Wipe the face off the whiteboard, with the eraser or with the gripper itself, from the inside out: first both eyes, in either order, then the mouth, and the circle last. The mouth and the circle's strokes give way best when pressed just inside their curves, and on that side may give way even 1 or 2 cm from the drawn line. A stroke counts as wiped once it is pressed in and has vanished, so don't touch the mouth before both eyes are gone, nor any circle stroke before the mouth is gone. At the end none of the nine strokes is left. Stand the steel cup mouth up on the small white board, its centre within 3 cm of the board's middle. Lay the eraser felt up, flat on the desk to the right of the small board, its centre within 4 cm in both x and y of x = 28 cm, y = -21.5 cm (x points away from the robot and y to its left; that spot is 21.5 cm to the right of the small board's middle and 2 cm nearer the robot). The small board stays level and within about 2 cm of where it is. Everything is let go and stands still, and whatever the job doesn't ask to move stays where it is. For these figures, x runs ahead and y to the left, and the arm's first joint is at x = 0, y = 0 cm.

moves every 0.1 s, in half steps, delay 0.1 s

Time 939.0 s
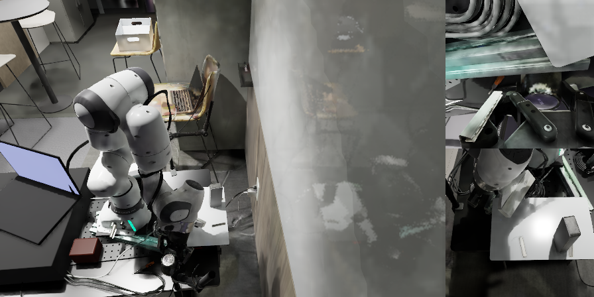C543 R450765376469587462589512455063e432600412

hold
hold
hold
hold
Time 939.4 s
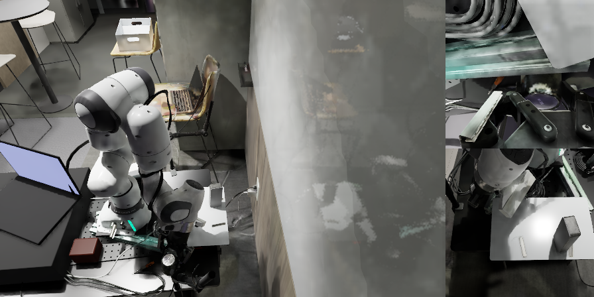C543 R450765376469587462589512456063e432600413

hold
hold
hold
R504482495
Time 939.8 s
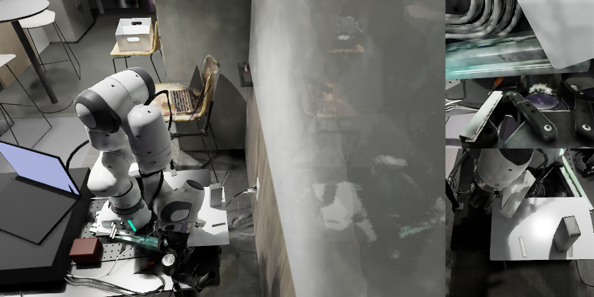C543 R450765376469587462589512456063e432600413

R508466491501500502490
R522428485507500508490
R531394482511500515490
R545386502528496516490
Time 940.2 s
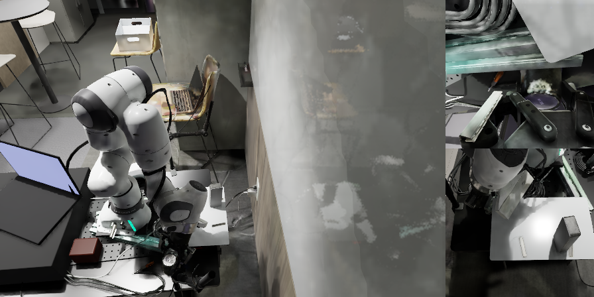C543 R452762375466587465588516455063e429599413

R550392527541494515490
R551418556561492513490
R546440573573492511490
R545454582583492512490
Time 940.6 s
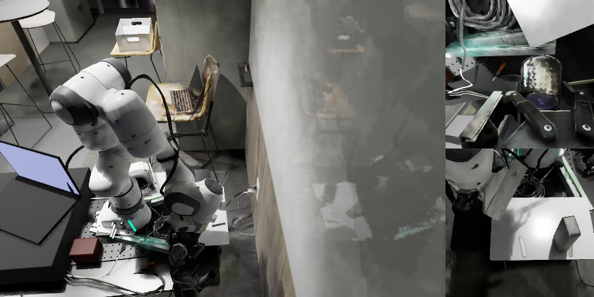C543 R460750377460590481587530460063e418596414

R546462584589492514490
R551468584592490512490
R552474583593490513490
R551486581592486503490
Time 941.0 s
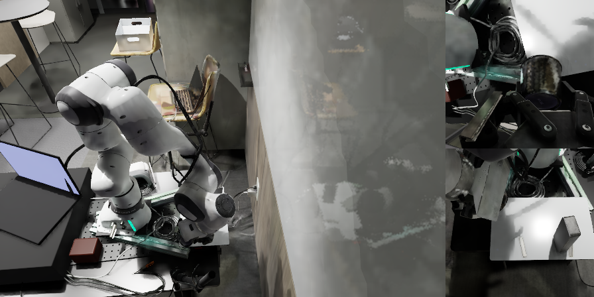C543 R468743393459587526587546484062e423597414

R546496580591484494490
R538506578588484481490
R532508579589484470490
R530510580588486465490
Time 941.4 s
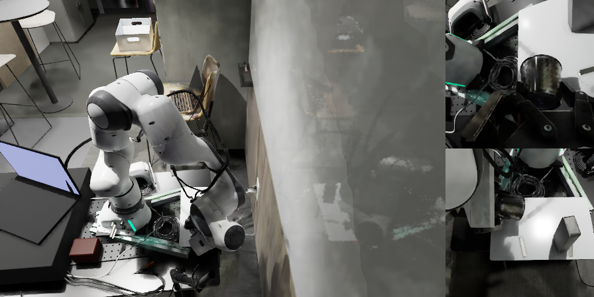C543 R476743405461573556590543508062e439602414

R529508583587486463490
R527516570574488469490
R522524559562490476490
R513532539543494487490
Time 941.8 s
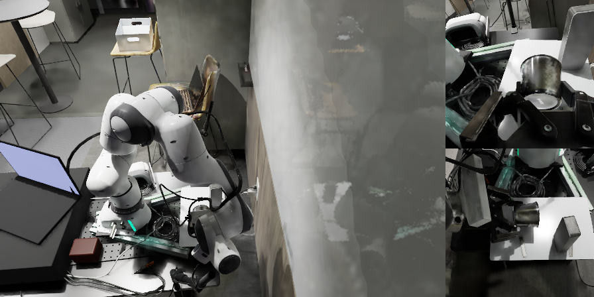C543 R480746416470552580595515527062e452610410

R507536524529496497490
R504526514518498503490
R503516510512498505490
R501512506507498505490
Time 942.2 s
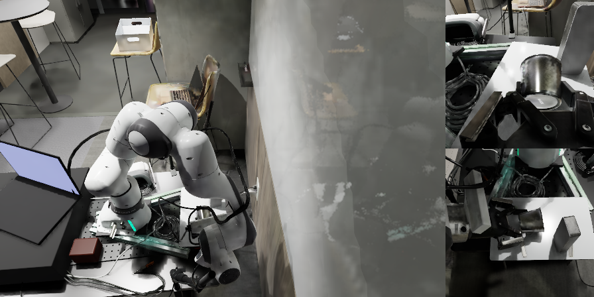C543 R482752420471541586595503531062e462620406

R501516506505500504490
R501516506503500505490
R501516506503500505490
R500516504503500505490
R500516504503500505490
R499516505503500505490
R499516505503500505490
R499516505501500506490
R499516505501500506490
R500512504501500506527
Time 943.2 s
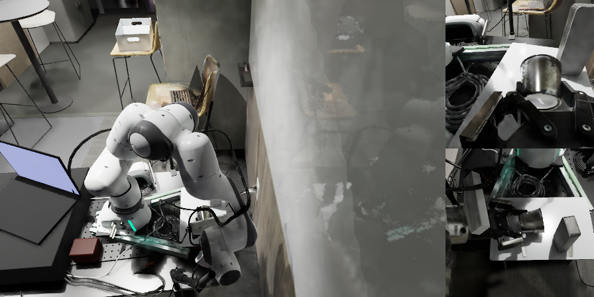C543 R482752420471540587595502531062e463620405

R499508503501500506527
R499506503501500506527
R499500503503500505520
R499474503503500505510
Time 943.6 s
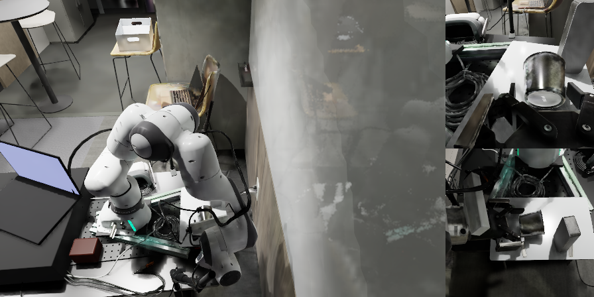C543 R482753420471540587595502531084e463621405

R500450500503500505500
R514414508507502508493
R527378515509502508493
R556380537515504514491
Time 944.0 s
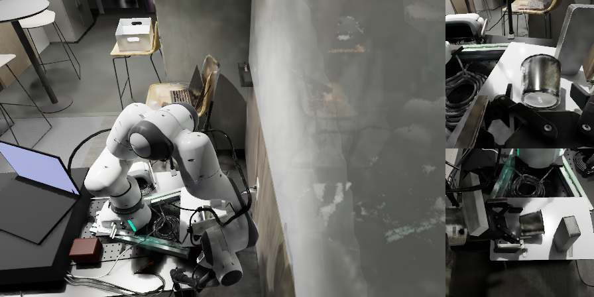C543 R484750420471540587595500531085e462620405

R581396557520506519500
R579430565520506519500
R568458562520504519500
R537476541515502519500
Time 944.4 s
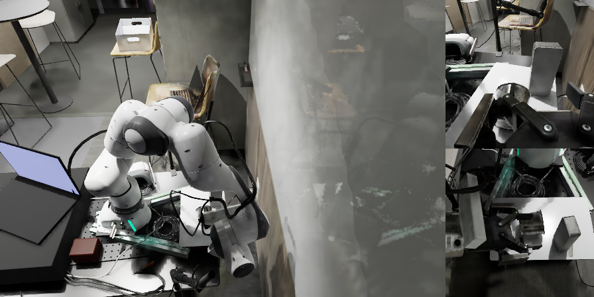C543 R496738427474533591596499528078e460617406

R515486522511500519500
R502486508507500517500
R499482505506500515500
R499478505505500513500
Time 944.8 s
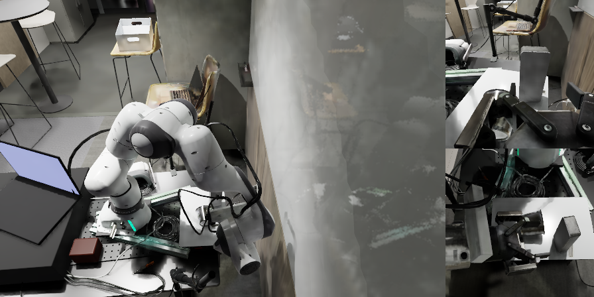C543 R499738430473529592596500528078e462620406

R497478506505500513500
R498482504504500511500
R497488502502500508500
R495494499501498506500
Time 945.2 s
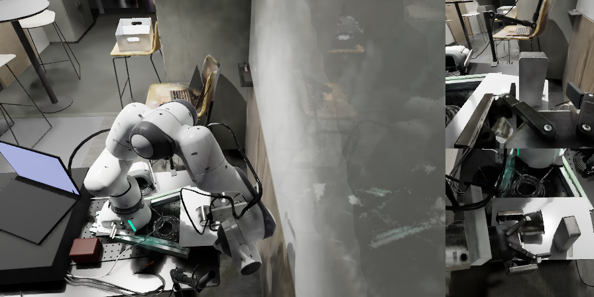C543 R500736431473526593596503527078e462620406

R495500499
R495502499
R495504499
R495504499
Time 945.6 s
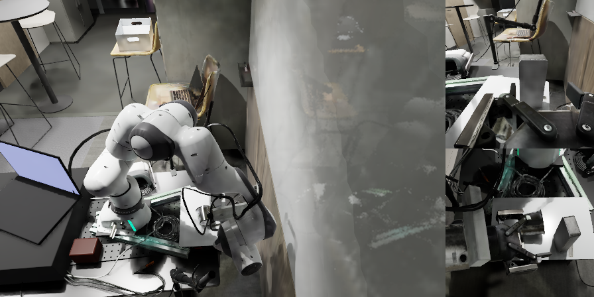C543 R500735431472525593596505527078e462620405

R497502499
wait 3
R492504514
R485508530
R475516553
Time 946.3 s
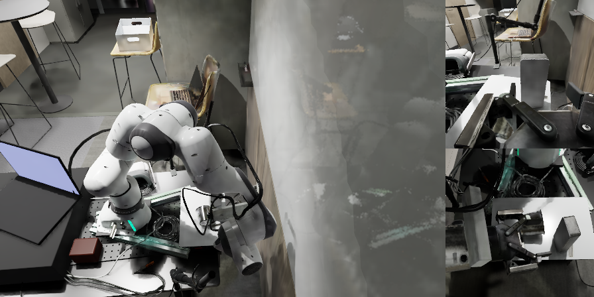C543 R499735431471525592596506528078e463620405

R467522575
R470526580
R473524578495506496500
R483516558496506493500
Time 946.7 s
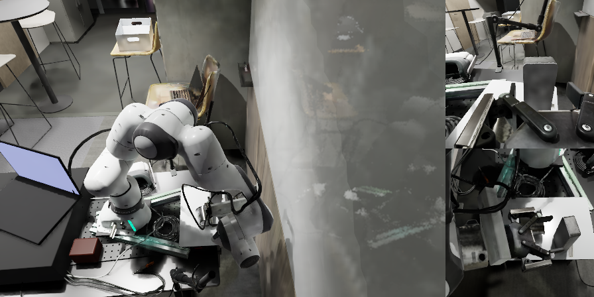C543 R495738439468523592595508531078e463621407

R487508542495508491500
R495500519495508491460
R500496507495508491460
R501496502495508491460
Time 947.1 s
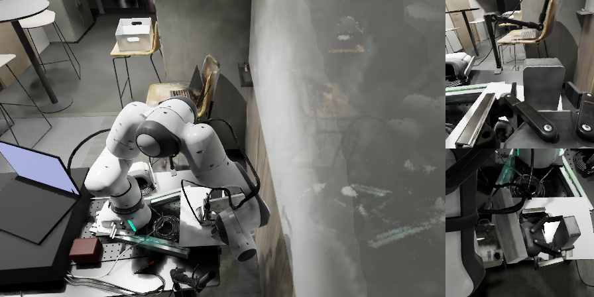C543 R494740444468523592595508531070e464620409

R501496502495508491460
R499498503496508493460
R499498503496508493460
R498500504496508493460
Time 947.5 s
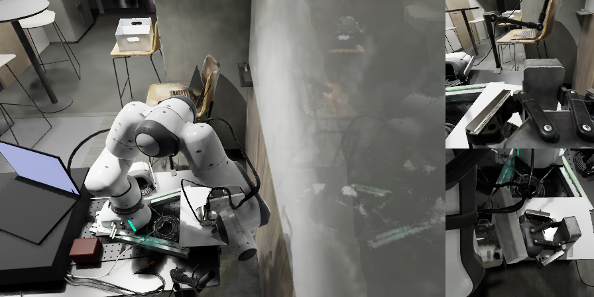C543 R494739444468523592595508531045e463620409

R498500504496508493460
R498498504496506493490
R498498501497504495490
R499498503
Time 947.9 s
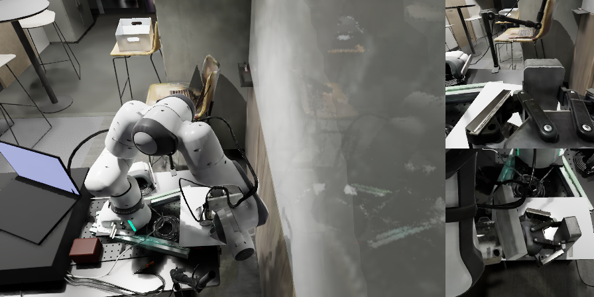C543 R494740444471525592596506528045e462619409

hold
hold
R499502503
hold
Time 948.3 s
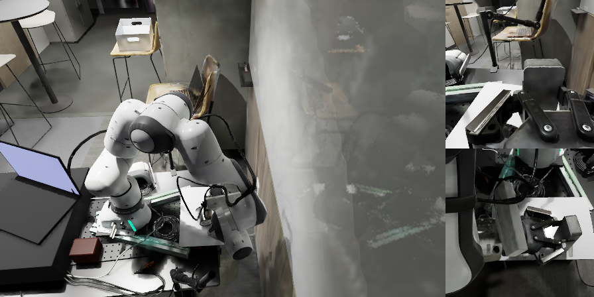C543 R494739445472526592596505527045e461617410

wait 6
R504484500
R507466500
R512426497499502503490
R518388494497502506490
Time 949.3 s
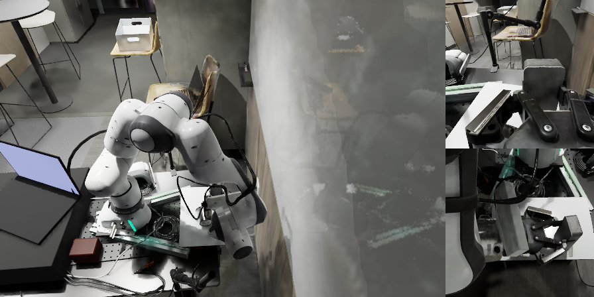C543 R494738445472526592596505528045e459616410

R519382477483512519490
R513392462470520531490
R503424445454528545490
R493454435444536555490
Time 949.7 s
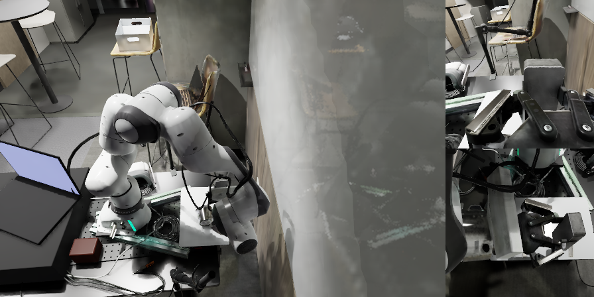C543 R499725441476531592597514520045e451609412

R491478429436540562490
R491488429433544564490
R491490429433544564490
R494490430433544564490
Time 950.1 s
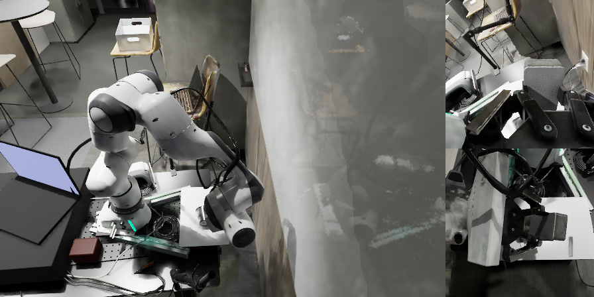C543 R500722431481549585591541497045e439603413

R495492427432546562490
R496496421432546562490
R490512411430548554490
R485528398430550547490
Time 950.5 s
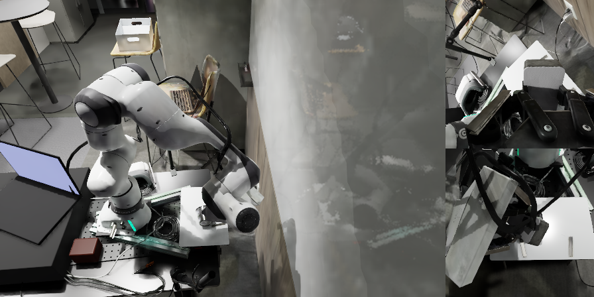C543 R500722420480569570571560462045e431599415

R478554381429552536490
R466574369426552529490
R456588364425550522490
R453592363423550519490
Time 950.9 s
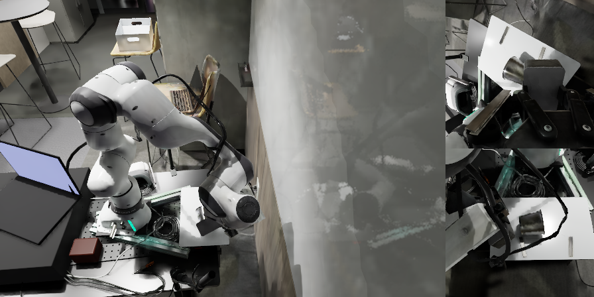C543 R498731400478588543541548423045e428598415

R454594367426548515490
R456596371427548514490
R460610394441540513490
R465622416451532512490
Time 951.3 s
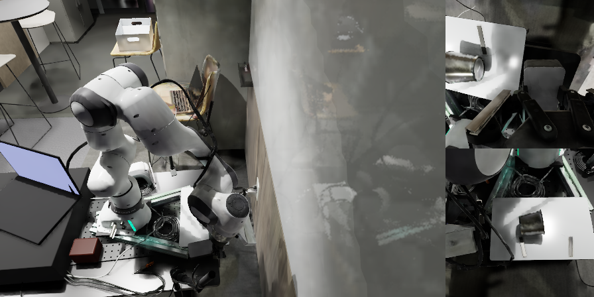C543 R491744380478597513517517403045e430599414

R477626448468520509490
R485624470481510507490
R493604483490504506490
R500586493495502503490e588550505
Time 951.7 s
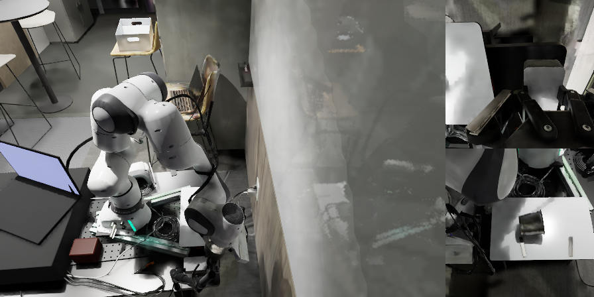C543 R487761372475597500507502400045e443604413

R508562498e568540509
R512546497
R512530493
R510520490
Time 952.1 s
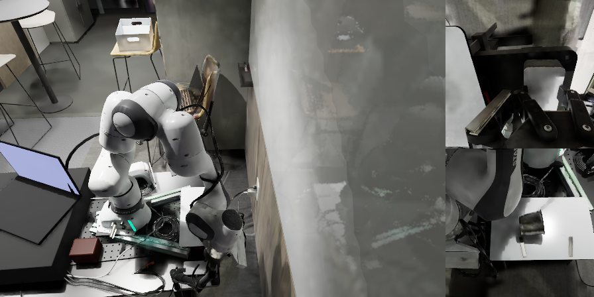C543 R486770373475597499505500400045e452609414

R510514490
R510510490
R508510491
R508510491
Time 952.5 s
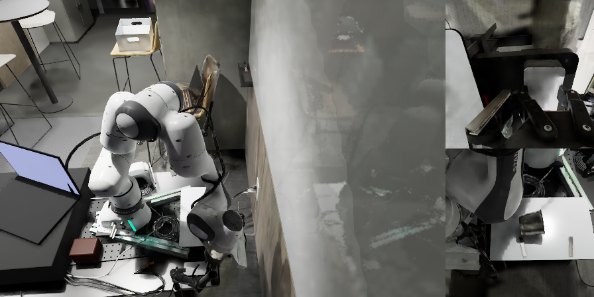C543 R486771373474597499505500400045e453610414

R508510491
R507508492
R505508493
R505508493
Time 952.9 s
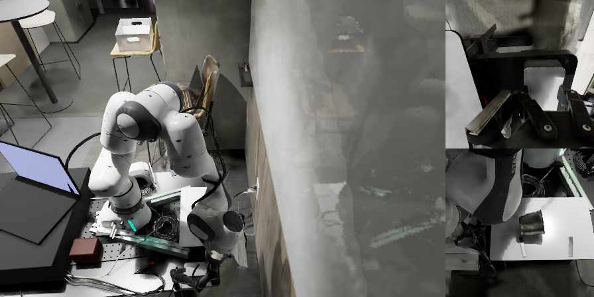C543 R487771372475597499506500400045e453610414

R503508494
R503508494
R502506496498500501517
R502504496498500501517
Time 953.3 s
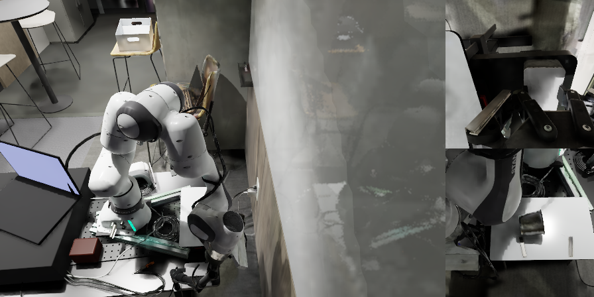C543 R487771372475597499506500400045e454611414

R501504497498500501517
R500502500498500501511
R498482501
R499460503
